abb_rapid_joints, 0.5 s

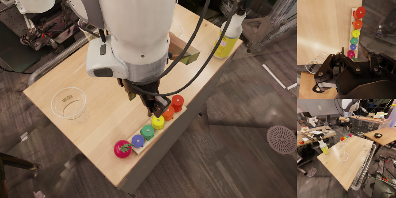R joints -7 44 -3 -67 2 112 82, 746 -117 156, -1 -1 -100, 100 -2 -1, 62. Camera 897 -267 601, -30 34 -89, 74 67 1
MoveAbsJ [-6.6,43.7,-3.5,-66.6,2.4,111.8,81.7], vmax, fine, tool0;
g_MoveTo 61.6;

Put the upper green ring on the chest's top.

MoveAbsJ [-6.6,45.6,-3.4,-64.7,2.8,111.6,82.5], vmax, fine, tool0;
g_MoveTo 61.7;
